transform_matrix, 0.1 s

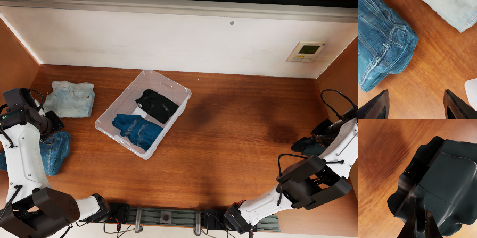R 287 -564 209, 15 -18 -97, -77 -64 0, 8. L 264 437 230, 29 29 -91, 72 -70 0, 50. Camera -1 -30 893, 45 1 -89, 5 -100 2
right matrix: 0.623 -0.768 0.149 0.287 -0.747 -0.640 -0.178 -0.564 0.232 -0.001 -0.973 0.209; gripper: 0.008
left matrix: 0.637 0.715 0.287 0.264 0.655 -0.699 0.287 0.437 0.406 0.005 -0.914 0.230; gripper: 0.050

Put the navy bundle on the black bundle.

right matrix: 0.641 -0.733 0.226 0.298 -0.715 -0.678 -0.172 -0.520 0.280 -0.051 -0.959 0.229; gripper: 0.000
left matrix: 0.638 0.714 0.288 0.264 0.654 -0.700 0.287 0.437 0.406 0.005 -0.914 0.230
